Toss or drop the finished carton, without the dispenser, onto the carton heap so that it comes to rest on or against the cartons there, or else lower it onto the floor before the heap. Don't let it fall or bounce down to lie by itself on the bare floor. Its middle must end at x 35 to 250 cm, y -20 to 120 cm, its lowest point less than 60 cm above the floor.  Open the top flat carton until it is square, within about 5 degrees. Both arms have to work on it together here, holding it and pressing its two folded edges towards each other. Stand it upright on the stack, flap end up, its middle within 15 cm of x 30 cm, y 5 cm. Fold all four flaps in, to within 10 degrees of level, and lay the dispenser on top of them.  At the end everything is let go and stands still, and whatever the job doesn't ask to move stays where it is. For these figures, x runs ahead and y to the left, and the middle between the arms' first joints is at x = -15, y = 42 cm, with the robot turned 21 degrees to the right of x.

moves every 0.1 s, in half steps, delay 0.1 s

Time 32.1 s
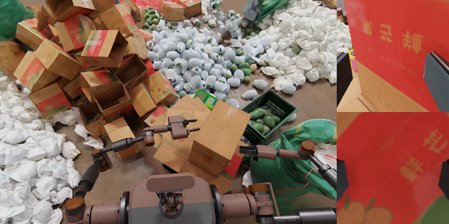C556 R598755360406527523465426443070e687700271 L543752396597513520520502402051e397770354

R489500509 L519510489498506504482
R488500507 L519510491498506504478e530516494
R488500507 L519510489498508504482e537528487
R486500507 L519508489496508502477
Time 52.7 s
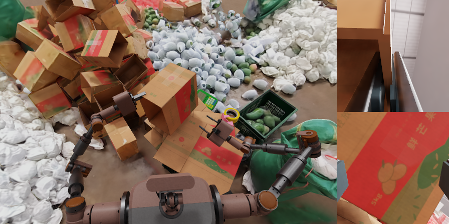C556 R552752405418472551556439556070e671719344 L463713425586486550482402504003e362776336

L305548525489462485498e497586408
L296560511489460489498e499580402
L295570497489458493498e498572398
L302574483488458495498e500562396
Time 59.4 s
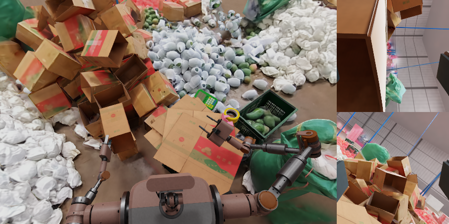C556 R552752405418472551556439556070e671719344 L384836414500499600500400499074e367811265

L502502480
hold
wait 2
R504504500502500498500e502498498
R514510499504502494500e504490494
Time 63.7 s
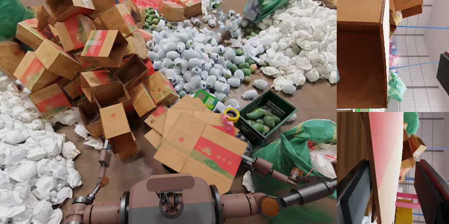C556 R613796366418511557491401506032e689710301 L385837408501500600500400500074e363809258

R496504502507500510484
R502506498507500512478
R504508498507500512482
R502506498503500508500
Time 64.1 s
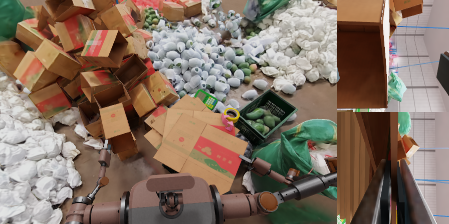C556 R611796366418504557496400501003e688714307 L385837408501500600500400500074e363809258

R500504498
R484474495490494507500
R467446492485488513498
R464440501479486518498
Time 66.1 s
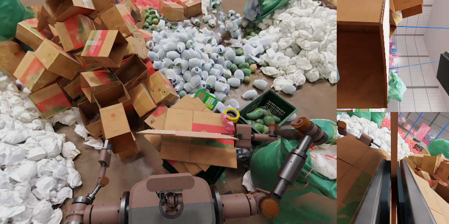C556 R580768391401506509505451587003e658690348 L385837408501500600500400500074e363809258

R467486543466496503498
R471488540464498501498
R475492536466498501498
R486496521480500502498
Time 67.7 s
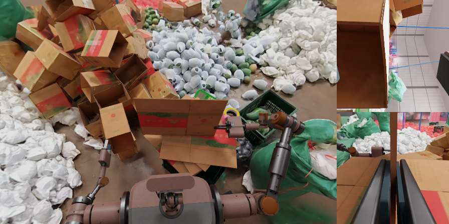C556 R572770404400506503503501600003e644695362 L385837408501500600500400500074e363809258

hold
hold
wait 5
L502490502502502502500e500500500
L509458509511504511500e494498506
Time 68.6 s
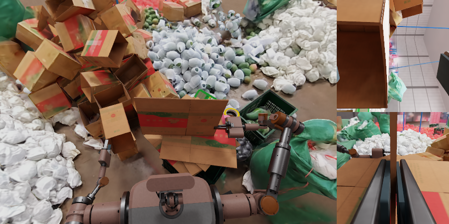C556 R572770404400504503503501600003e644696362 L385837408501499600500400499074e363809259

L517418517524506520500e487496515
L529384518534512526500e482494521
L545364511538516531500e480492524
L558358502543516533500e478490526
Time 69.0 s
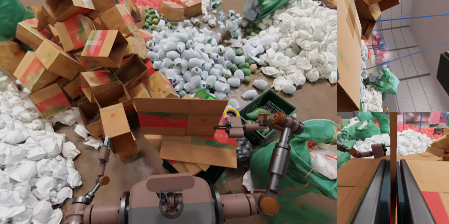C556 R572770404400504503503501600003e644696362 L389819411508482598513403481074e361808262

L568364491542518531500e478490526
L569384481538520527500e482490523
L558412478530516522500e485492517
L537446483519510513500e491494511
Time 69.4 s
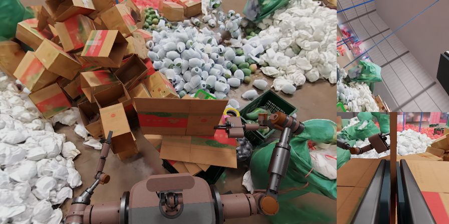C556 R572770404400504503503501600003e644696362 L402793408526459587528416453074e357806266

L516478493506504506500e496498504
L504496500
hold
hold
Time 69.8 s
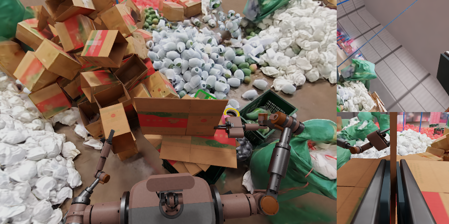C556 R572770404400504503503501600003e644696362 L405788407531455584530421447074e356805267

hold
L502492504504502500500e499500508
L505462512512504501500e498498526
L512422521522508504500e494496551
L522384526535514507500e492492575
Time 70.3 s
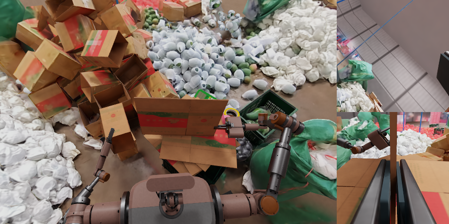C556 R572770404400504503503501600003e644696362 L406783408533451581529424442074e355805272

L534354526543520513500e489484597
L548334518549526516500e488472613
L559324506552530522500e487460625
L568326493552534530500e486444631
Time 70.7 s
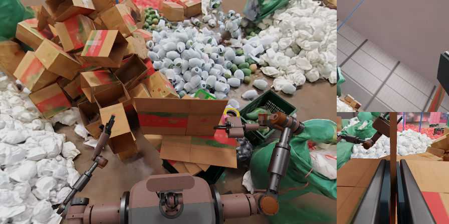C556 R572770404400504503503501600003e644696362 L414753412549433556522447418074e353800291

L575338480551536536500e486428631
L576356474547536545500e486412629
L574378470540534551500e487400621
L564402475534528556500e488390607
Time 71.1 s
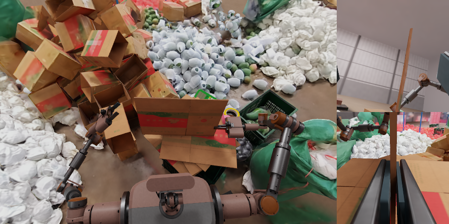C556 R572770404400504503503501600003e644696362 L430723407577439517506481402074e351786316

L553424482528522556500e489386593
L537440489520514557500e490386577
L524452498514508553500e493390561
L510462503512502547500e493400547
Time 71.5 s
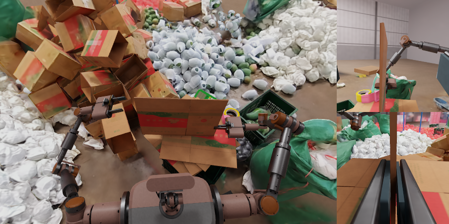C556 R572770404400504503503501600003e644696362 L440709404596473496495497400074e349764334

L503470508507500540500e497416534
L499476508504498530500e498436522
L496486506501498518500e499462512
L498494502500498506500e498486502
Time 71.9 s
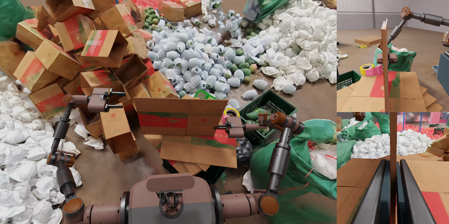C556 R572770404400504503503501600003e644696362 L440703405600498495495500400074e348749341

hold
hold
hold
hold
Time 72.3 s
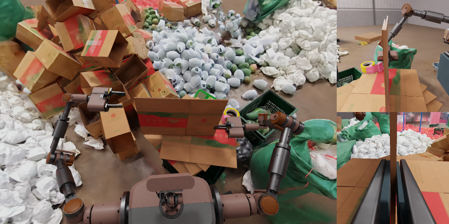C556 R572770404400504503503501600003e644696362 L440703405600500495495500400074e348747341

L510502499500500500484
L520504500500500500484
L524506502500500502476
L524506502500500502481
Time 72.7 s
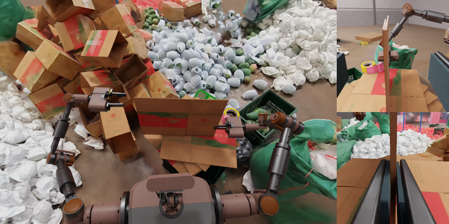C556 R572770404400504503503501600003e644696362 L442704405600500496496500400054e348748341

L526504502500500500476
L526504500500500500481e519514511
L526506500500500500477e521516510
L524504500500500500482
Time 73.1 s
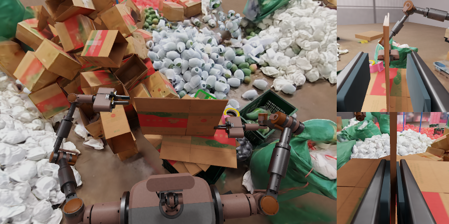C556 R572770404400504503503501600003e644696362 L448705405600501496496500400021e351749343

L522504500500500500490
L522502500500500500495
L522502500500500500496
L520500498
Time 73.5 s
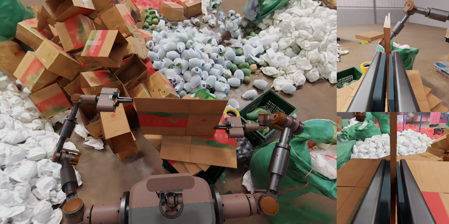C556 R572770404400504503503501600003e644696362 L452705406600501496496500400001e353750344

L520500498
L520500498e519510511
L516502495508502499500e519516507
L511502487518502499500
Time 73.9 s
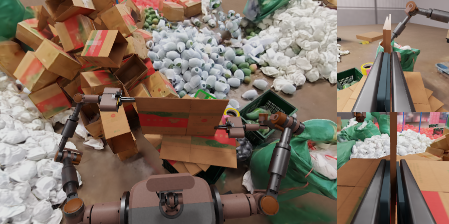C556 R572770404400504503503501600003e644696362 L455705406600500497497500400000e355751345

L507506481528500500500
L504508478534500501500
L502510476534500501500
L502512476534500499500
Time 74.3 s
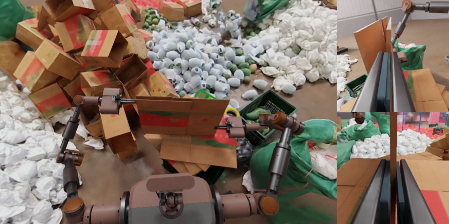C556 R573771404400504503503502600003e644696362 L456704402600500497497522403000e356755345

L502514478534502499500
L502514478532502500500
L503510486518500501500
L499510488518500501500
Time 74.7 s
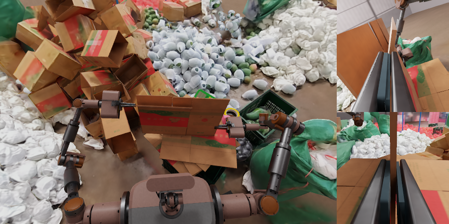C556 R573771405400504503503502600003e644696362 L456706398600500496496544410000e356759343

L499510488524500500500
L499508490516500499500
L494504496
L488502501
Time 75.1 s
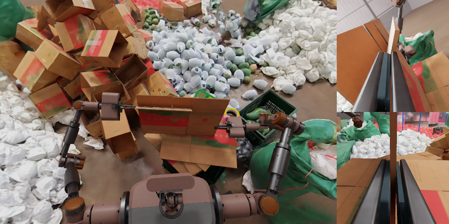C556 R573770405400504503503502600003e644696362 L456708396600500496497554416000e356762342

L486500501498500500500
L488498501
L490498501498500500514
L492498503496500500508
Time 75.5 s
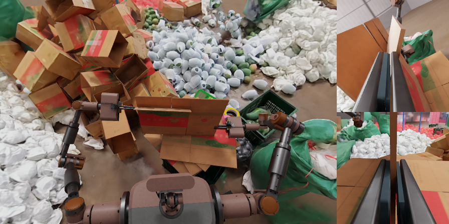C556 R572770405400504503503501600003e644696362 L454709396600501496496554416004e356762341

L492500503
L492500503
L492498501498500500500
L492498501
